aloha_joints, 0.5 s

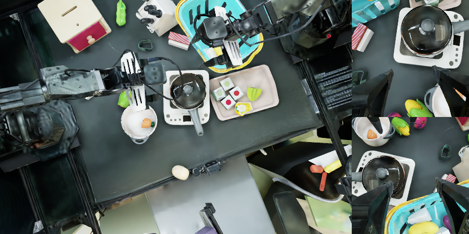R joints 0 -17 40 -13 21 15, 12 -68 188, 7 72 -69, 100 -7 2, 61. L joints -2 -8 37 -1 26 9, -11 72 142, -3 -57 -82, -98 16 -7, 60. Camera -175 61 859, 7 -1 -100, -36 -93 -1
[-0.040, -0.145, 0.643, -0.011, 0.459, 0.148, 0.90, 0.003, -0.289, 0.691, -0.233, 0.360, 0.266, 0.92]

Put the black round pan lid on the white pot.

[-0.161, -0.300, 0.741, -0.234, 0.790, 0.445, 0.88, 0.121, -0.153, 0.573, 0.001, 0.548, 0.019, 0.84]
